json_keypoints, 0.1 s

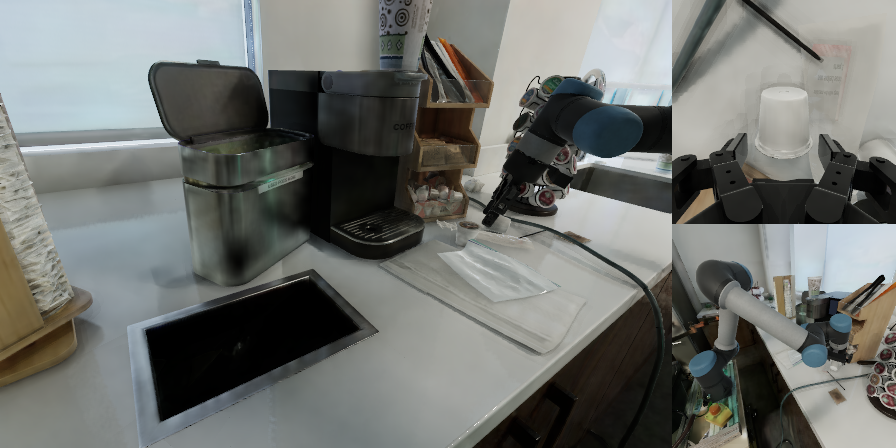R 635 -230 38, 29 17 -94, -51 86 0, 62. Camera 271 471 320, 74 -53 -41, -57 -82 4
{"arm": {"points": [599.8, -250.8, 150.4, 655.6, -265.2, 37.5, 614.0, -194.6, 37.7]}}

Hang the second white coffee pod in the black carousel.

{"arm": {"points": [599.6, -251.0, 150.9, 654.4, -263.5, 38.0, 614.9, -196.4, 38.2]}}
